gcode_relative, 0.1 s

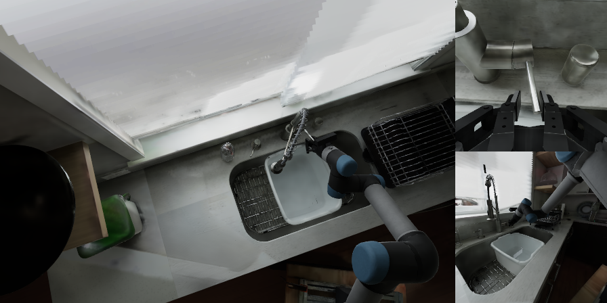R 749 290 69, 57 31 -76, 48 -88 0, 25. Camera 336 648 1353, 23 3 -97, 12 -99 0

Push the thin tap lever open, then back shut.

G91 G1 X-0.7 Y0.8 Z0.0 A0.0 B0.0 C0.0 S25.0
